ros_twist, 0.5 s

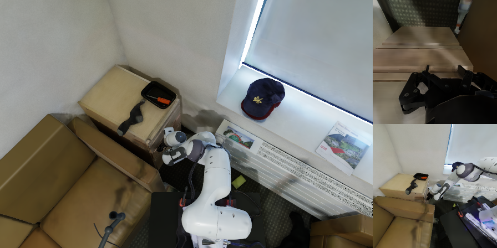R 581 301 -244, 24 44 -87, -87 49 1, 89. Camera -82 108 1365, 46 1 -89, 1 -100 0

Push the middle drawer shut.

twist: {linear: {x: -0.018, y: -0.025, z: -0.003}, angular: {x: 0.00, y: 0.00, z: 0.00}}
gripper: {position: 0.090}
